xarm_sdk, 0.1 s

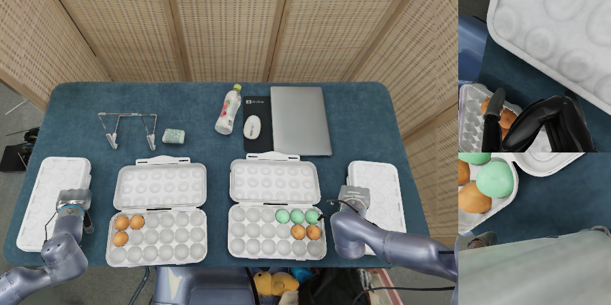R 333 -389 56, -34 6 -94, 77 -55 -32, 92, tips 3 71 140, 1 153 148, -17 76 98, -26 86 79, -42 85 69. L 321 416 55, -27 -17 -95, 85 43 -31, 92, tips 19 72 139, 31 154 148, 33 79 88, 40 87 67, 56 85 58. Camera 225 -19 858, 36 -1 -93, 0 -100 1
right.set_servo_cartesian([332.8, -388.6, 56.1, -161.3, 7.9, 57.3])
right.set_gripper_position(785)
right.move_thumb(2.8, 71.1, 139.7)
right.move_index(0.9, 152.5, 147.7)
right.move_middle(-16.6, 75.6, 98.4)
right.move_ring(-26.4, 86.1, 79.4)
right.move_little(-41.6, 84.8, 68.7)
left.set_servo_cartesian([321.2, 416.0, 54.9, -161.7, 1.7, 117.4])
left.set_gripper_position(796)
left.move_thumb(18.9, 71.7, 138.6)
left.move_index(31.2, 153.7, 147.9)
left.move_middle(33.1, 78.7, 88.5)
left.move_ring(39.9, 87.2, 67.3)
left.move_little(56.4, 85.2, 58.2)

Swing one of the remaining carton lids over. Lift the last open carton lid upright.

right.set_servo_cartesian([348.9, -365.6, 74.6, -160.8, 2.4, 59.9])
right.set_gripper_position(830)
right.move_thumb(2.8, 71.3, 139.6)
right.move_index(0.8, 152.4, 147.7)
left.set_servo_cartesian([335.9, 396.1, 73.1, -160.8, 6.8, 116.5])
left.set_gripper_position(850)
left.move_thumb(18.9, 71.9, 138.5)
left.move_index(31.3, 153.4, 147.9)
